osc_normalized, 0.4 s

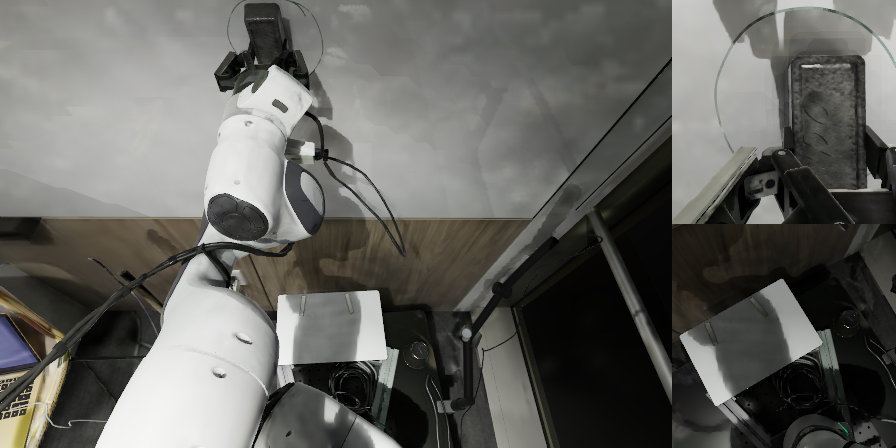R 563 103 711, 100 -2 -2, 2 100 -1, 51. Camera -2 6 1054, 54 -1 -84, -2 -100 0

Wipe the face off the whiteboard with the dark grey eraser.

[-0.139, 0.003, 0.104, 0.000, 0.000, 0.000, 0.76]
